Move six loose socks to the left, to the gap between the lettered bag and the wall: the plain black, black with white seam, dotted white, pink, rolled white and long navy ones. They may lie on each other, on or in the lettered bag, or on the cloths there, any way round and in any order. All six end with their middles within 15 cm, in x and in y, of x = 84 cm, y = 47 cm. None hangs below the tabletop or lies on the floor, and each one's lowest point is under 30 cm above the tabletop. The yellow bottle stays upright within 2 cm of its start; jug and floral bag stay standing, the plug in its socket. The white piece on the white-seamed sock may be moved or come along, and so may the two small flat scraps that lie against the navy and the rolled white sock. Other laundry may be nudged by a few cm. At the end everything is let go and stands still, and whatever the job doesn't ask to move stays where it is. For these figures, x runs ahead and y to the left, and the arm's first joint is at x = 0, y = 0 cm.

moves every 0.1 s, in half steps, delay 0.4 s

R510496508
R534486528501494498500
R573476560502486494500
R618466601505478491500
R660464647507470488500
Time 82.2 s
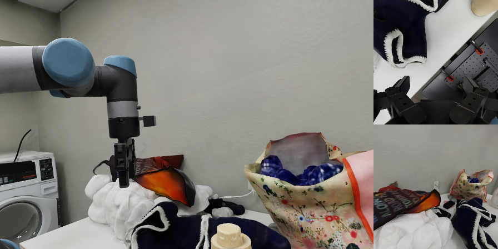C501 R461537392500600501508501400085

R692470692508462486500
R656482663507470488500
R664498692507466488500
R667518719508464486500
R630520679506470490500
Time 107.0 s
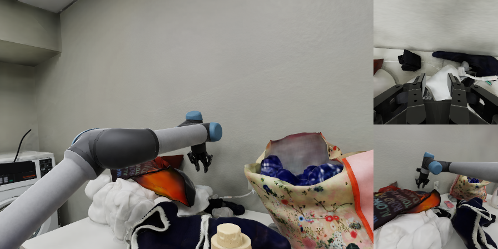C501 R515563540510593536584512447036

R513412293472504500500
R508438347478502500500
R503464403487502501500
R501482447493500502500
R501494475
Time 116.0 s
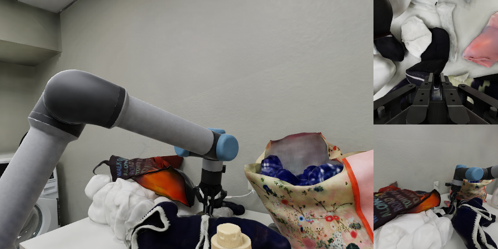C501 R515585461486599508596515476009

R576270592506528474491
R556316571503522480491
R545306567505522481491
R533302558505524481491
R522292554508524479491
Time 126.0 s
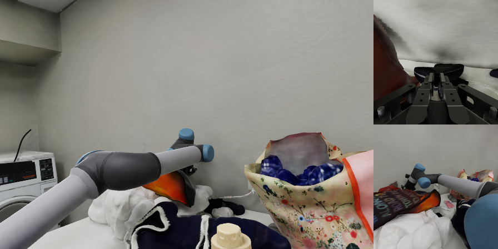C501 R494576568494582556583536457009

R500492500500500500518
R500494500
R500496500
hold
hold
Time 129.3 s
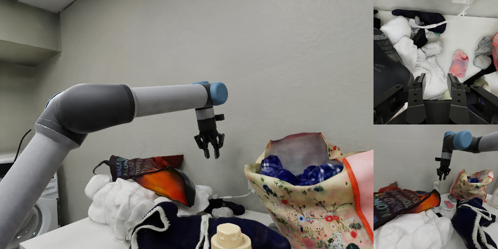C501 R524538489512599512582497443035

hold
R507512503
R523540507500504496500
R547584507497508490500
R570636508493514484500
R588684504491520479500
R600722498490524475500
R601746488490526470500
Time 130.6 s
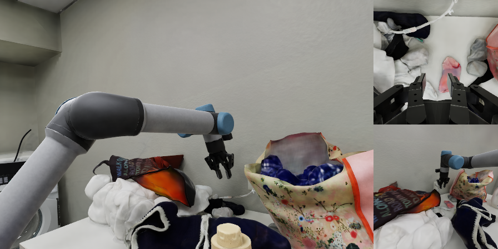C501 R537564489525597507575485435035

R529638464496516483500
R519596473497512490500
R509562482498508495500
R504538489
R502526494
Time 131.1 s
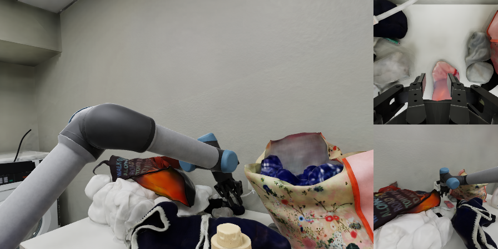C501 R546590485537593500565474428035

R501518496
R501516498
R501514498
R501510498
R500504500
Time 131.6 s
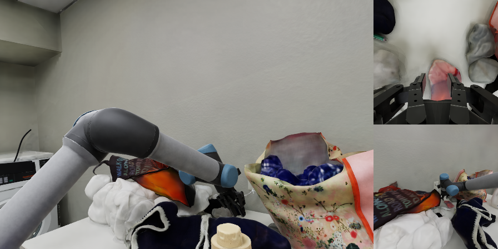C501 R548598482541591498561471426035

hold
hold
hold
hold
hold
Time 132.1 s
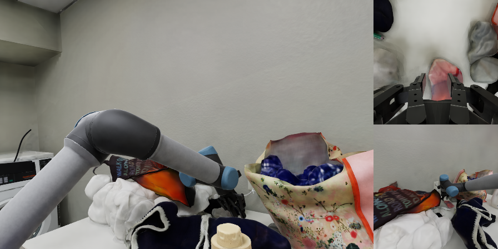C501 R548601482540591498560471426035

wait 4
R500502500
R500508500
R500512500
R500516500
R500520500
R501524498
R501524498
R499524497
R499524497
R499522497
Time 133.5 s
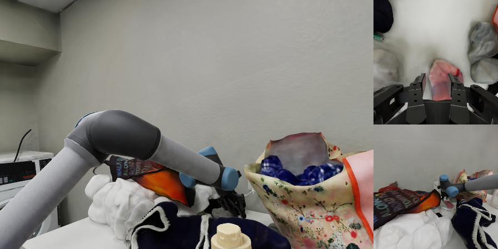C501 R548601482541591498560471426035

R499522497
R499522497
R499520497
R499520497
R499520497500502500500
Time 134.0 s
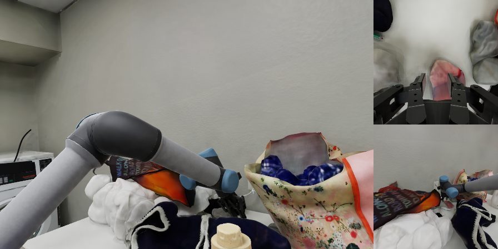C501 R548603482541591498560471426035

R499520497
R499520497
R499520497
R499520497
R499520497
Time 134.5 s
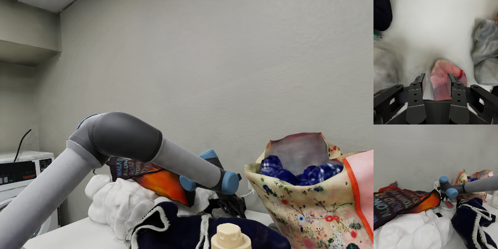C501 R548604483541591498560471425035

R499518497499500502464
R499516497499500502464
R497514497499500502464
R500512496
R500512496499500502476
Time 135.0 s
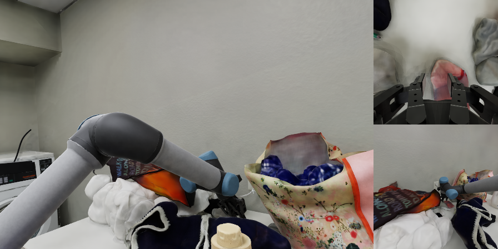C501 R549605483541591498560471425035

R500510496499500502490
R499508497500500500490
R499506497500500500490
hold
hold
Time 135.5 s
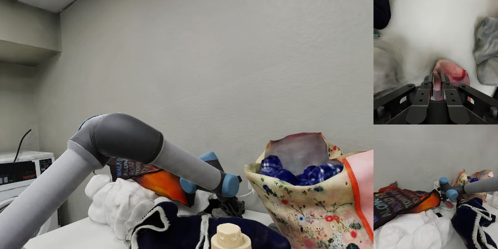C501 R549606482541591498560472425010

hold
hold
hold
hold
hold
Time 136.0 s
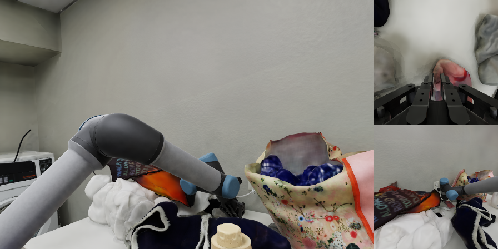C501 R548607482541591498560472425010

hold
R500488506
R500458517503498503490
R497412535506496507490
R492356553510494513490
R483298566515492517490
R468248571521490519490
R471288558518490515490
R456266552520490516490
R440252543520490516490
R449298532515492512490
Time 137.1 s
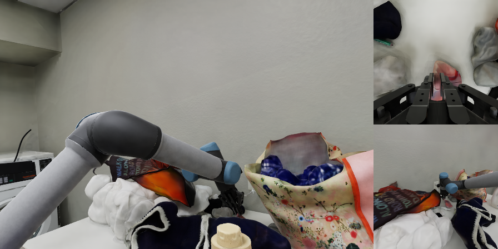C501 R548595487536593501563477425010

R435284524516492515490
R430288516516492515490
R425296510515492512490
R435330507513492509490
R452376503510494506490
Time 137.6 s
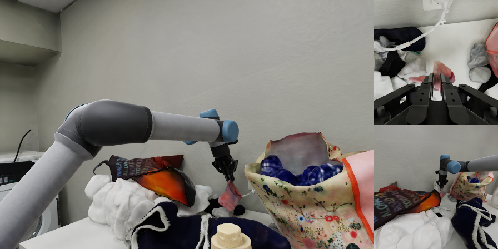C501 R542562494527596511568490427010

R467420502507496503490
R480450501
R489468502
R493476502
R495478502
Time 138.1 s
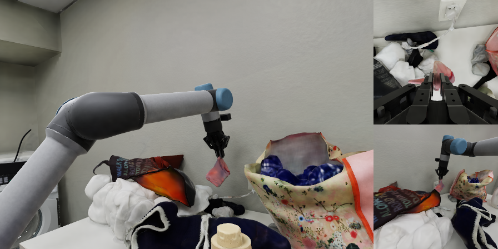C501 R533538496520596518570499429010

R495482502
R495486502
R497492501
hold
hold
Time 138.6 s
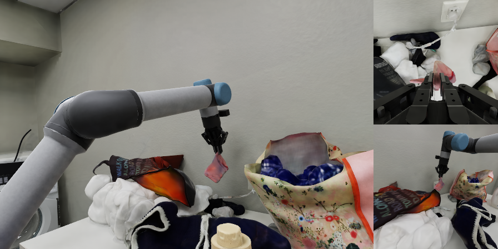C501 R532534496519596519571500429010

R500504500
R502506501
R502504501
R503504499
R503504499
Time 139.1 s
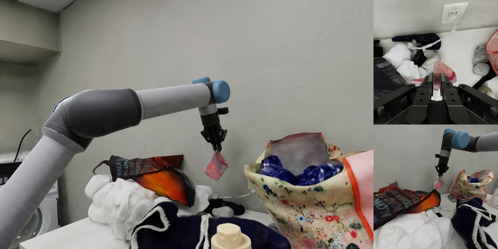C501 R531532496520596520571500430010

R501506498
R500506500
R500504500
R500504500
R490506543505498498490
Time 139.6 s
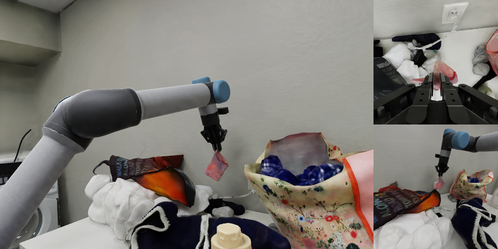C501 R531532496520596520571500430010

R451514648524490494490
R388522778545480489490
R394522759542480491490
R411518704534484494490
R358520747543478495490
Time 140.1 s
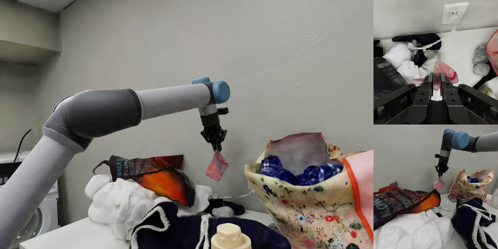C501 R531532496520596520571500430010

R385516687533482498490
R332520735544476498490
R364516679532482500490
R366516663532482501490
R404512611521488502490
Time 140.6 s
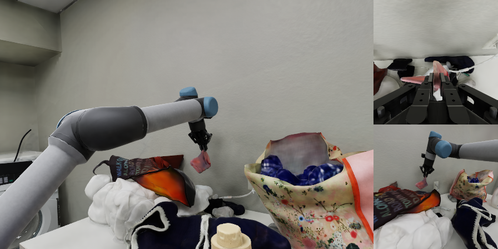C501 R516535532521589541578510438010

R437510570515492501490
R463508539508494501490
R481508521
R491506512
R495506507
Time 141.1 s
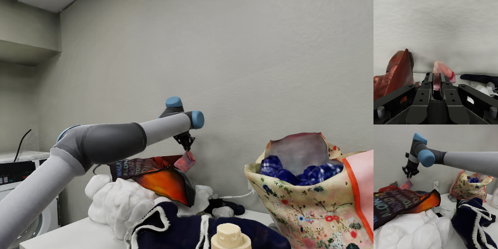C501 R497536558517580557583520448010

R499504504
hold
hold
hold
hold
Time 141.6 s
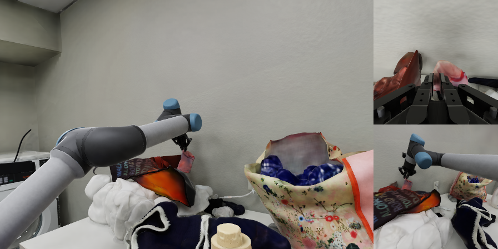C501 R493537562516579560584521450009

hold
hold
R503550510497498507491
R505656532493488523491
R504758546491482539491
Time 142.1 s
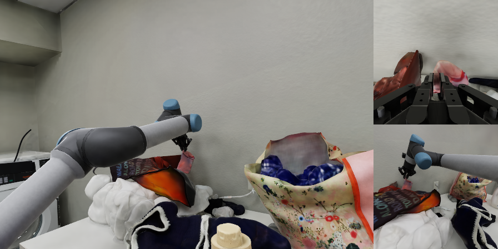C501 R493537562515579560584521450009

R504736540493482536491
R500728532493484536491
R501654520495490524491
R500598511496494516491
R502554505499498508491
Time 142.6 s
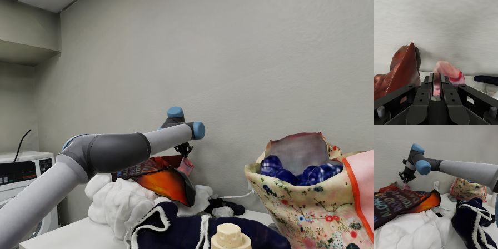C501 R493552565507581559584527453009

R502528501
R503514499
R503508499
R503504499
hold
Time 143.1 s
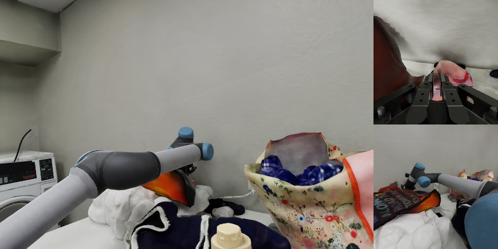C501 R493574568494582557583536457009

hold
hold
R500492500500500500540
R500486500500500500540
R500486500500500500540
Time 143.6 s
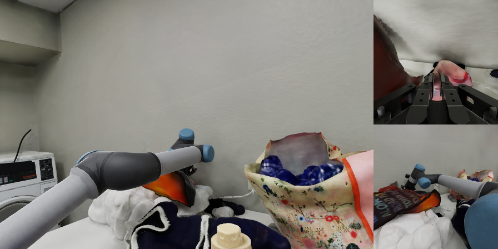C501 R493576568493582557583536457009

R500488500500500500540
R500492500500498500531
R500494500500498500516
R500496500
hold
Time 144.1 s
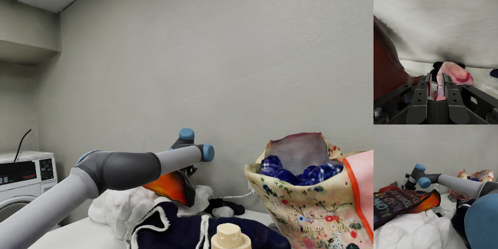C501 R494575568493582557582536457025

hold
hold
hold
hold
hold
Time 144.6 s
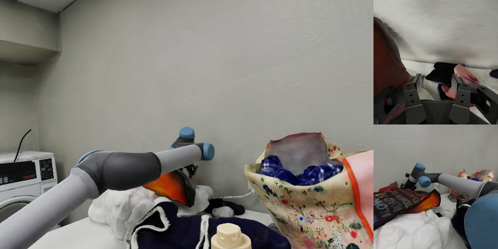C501 R494574568493582557583537457049

hold
R515490484496502499500
R554460437488506493500
R602418364473510485500
R645368275459512478500
